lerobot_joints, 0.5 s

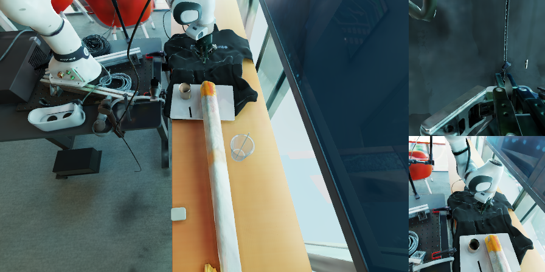R joints 7 35 3 -120 -6 156 105, 556 104 51, -1 0 -100, 100 -1 -1, 9. Camera 511 -707 763, 3 45 -89, 100 -6 0
{"j1.pos": 7.0, "j2.pos": 35.5, "j3.pos": 3.1, "j4.pos": -120.5, "j5.pos": -5.9, "j6.pos": 155.9, "j7.pos": 104.8, "grip.pos": 10}

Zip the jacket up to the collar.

{"j1.pos": 15.6, "j2.pos": 38.5, "j3.pos": 3.1, "j4.pos": -114.5, "j5.pos": -5.7, "j6.pos": 153.0, "j7.pos": 113.6, "grip.pos": 0}
